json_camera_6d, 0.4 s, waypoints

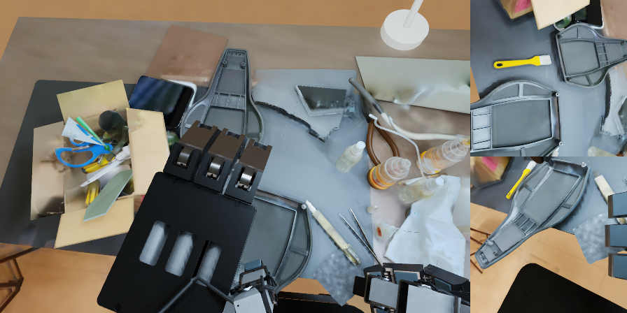R 193 194 428, -84 1 54, -49 -43 -76, 76, tips -112 -54 138, -131 -140 138, -106 -158 138, -82 -178 130. L 8 97 391, 9 32 94, -31 -89 33, 114, tips -112 42 144, -161 174 130, -136 197 129, -109 215 121. Camera 613, -8 -32 -95
{"right": {"position": [0.193, 0.194, 0.428], "rotation": [-0.222, 0.901, -0.373, -0.488, -0.434, -0.757], "gripper": 0.076, "thumb": [-0.112, -0.054, 0.138], "index": [-0.131, -0.140, 0.138], "middle": [-0.106, -0.158, 0.138], "ring": [-0.082, -0.178, 0.130]}, "left": {"position": [0.008, 0.097, 0.391], "rotation": [-0.946, 0.322, -0.023, -0.311, -0.891, 0.331], "gripper": 0.114, "thumb": [-0.112, 0.042, 0.144], "index": [-0.161, 0.174, 0.130], "middle": [-0.136, 0.197, 0.129], "ring": [-0.109, 0.215, 0.121]}}

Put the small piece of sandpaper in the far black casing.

{"right": {"position": [0.191, 0.233, 0.446], "rotation": [-0.504, 0.651, -0.568, -0.071, -0.686, -0.724], "gripper": 0.056, "thumb": [-0.112, -0.059, 0.135], "index": [-0.119, -0.124, 0.136], "middle": [-0.093, -0.142, 0.136], "ring": [-0.070, -0.162, 0.129]}, "left": {"position": [0.008, 0.097, 0.391], "rotation": [-0.946, 0.322, -0.022, -0.311, -0.891, 0.331], "gripper": 0.114, "thumb": [-0.112, 0.041, 0.144], "index": [-0.161, 0.174, 0.130], "middle": [-0.135, 0.196, 0.130], "ring": [-0.109, 0.215, 0.122]}}
